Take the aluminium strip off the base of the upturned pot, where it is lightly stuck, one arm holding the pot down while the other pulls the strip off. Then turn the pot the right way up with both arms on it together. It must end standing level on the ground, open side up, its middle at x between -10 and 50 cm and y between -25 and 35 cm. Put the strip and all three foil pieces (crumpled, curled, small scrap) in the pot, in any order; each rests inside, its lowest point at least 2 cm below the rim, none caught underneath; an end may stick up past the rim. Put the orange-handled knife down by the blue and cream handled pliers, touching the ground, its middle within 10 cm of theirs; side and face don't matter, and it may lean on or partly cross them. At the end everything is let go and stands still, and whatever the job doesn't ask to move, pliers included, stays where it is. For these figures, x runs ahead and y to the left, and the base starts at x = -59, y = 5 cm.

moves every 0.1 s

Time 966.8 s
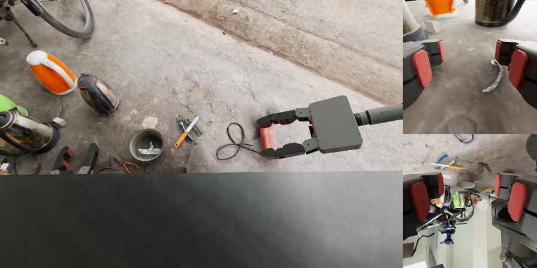C566 R562672323415553500500499400106e669575266 L350727330483534592598508516106e369622213 E500565

L496501495500490499500
L498501497500494499500
L497500497500495500500
L497500497500493500500
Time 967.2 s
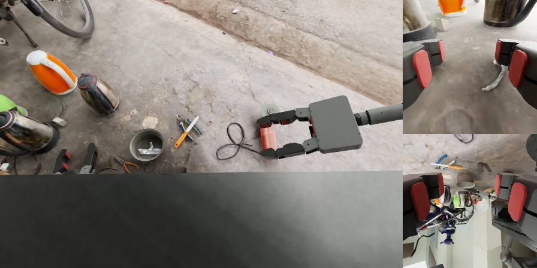C566 R562672323415553500500499400106e669575266 L348727328473534590596507526106e374623210 E500565

L497501497500493500500
L498501497500494500500
L498500497500494500500
L497500497500494500500
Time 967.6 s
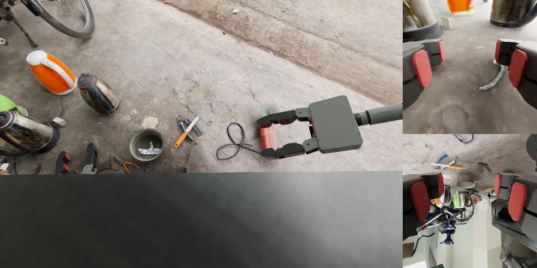C566 R562672323415553500500499400106e669575266 L348728327465534587594507534106e379625209 E500565

L499500498500496500500
L499500498500496500500
L498500497500495500500
L498500497500494500500
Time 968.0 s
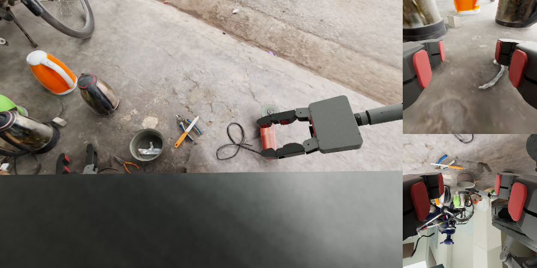C566 R562672323415553500500499400106e669575266 L347728325460535585591507540106e383626209 E500565

L498500498500495500500
L498500498500495500500
L498500497500495500500
L498500497500494500500
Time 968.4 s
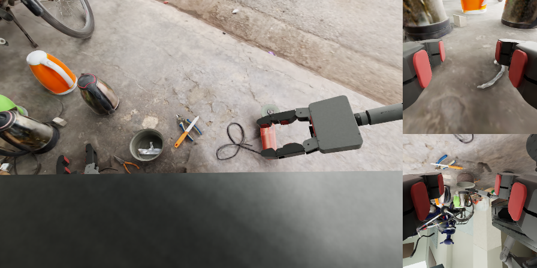C566 R562672323415553500500499400106e669575266 L347728324453534582588507547106e388627209 E500565

L498500497499495500500
hold
hold
hold
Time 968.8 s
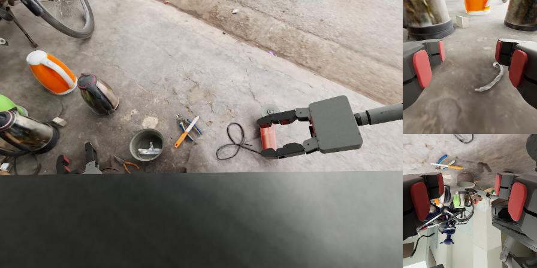C566 R562672323415553500500499400106e669575266 L346727325451535580586507550106e390627209 E500565

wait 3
L505497502
L509494505
L511496501501502500500
L512499495500503500500
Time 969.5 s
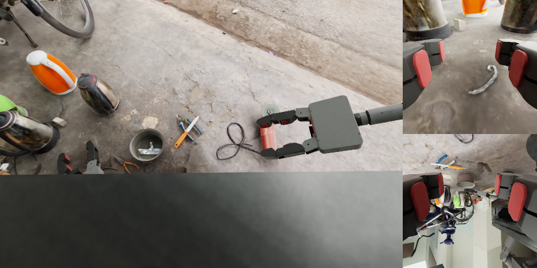C566 R562672323415553500500499400106e669575266 L349726326452534581587507549106e391627208 E500565

L512499493500503500500
L511499493500503500500
L507501492
L502504490
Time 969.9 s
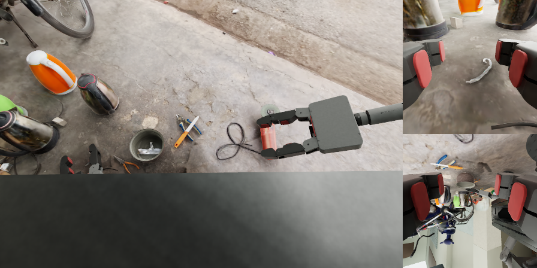C566 R562672323415553500500499400106e669575266 L353726322454534582588508546106e390626206 E500565

L497504494
L495503497
L494501499
L495500500
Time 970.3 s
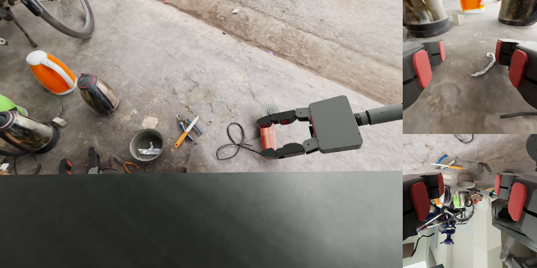C566 R562672323415553500500499400106e669575266 L351728320454535582588508546106e390626206 E500565

L494500499
L493500498
L495500499
L495500499
